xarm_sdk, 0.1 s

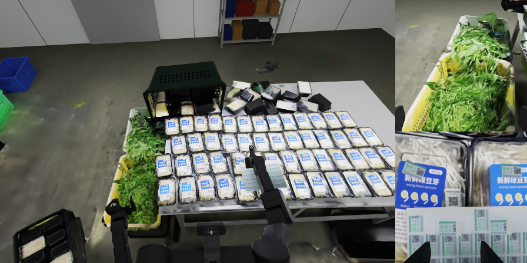R 593 -316 143, 43 0 -90, 6 -100 2, 42. L 355 468 212, 92 21 -34, 22 -98 -1, 99. Camera -55 36 1335, 62 -1 -79, -3 -100 -2
right.set_servo_cartesian([592.8, -315.6, 142.7, 178.6, -25.2, 3.8])
right.set_gripper_position(356)
left.set_servo_cartesian([355.1, 467.6, 211.9, -178.5, -70.1, 11.2])
left.set_gripper_position(842)

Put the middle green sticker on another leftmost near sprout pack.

right.set_servo_cartesian([602.2, -349.2, 138.3, 179.1, -24.6, 1.6])
right.set_gripper_position(367)
left.set_servo_cartesian([355.1, 467.5, 211.7, -178.5, -70.1, 11.2])
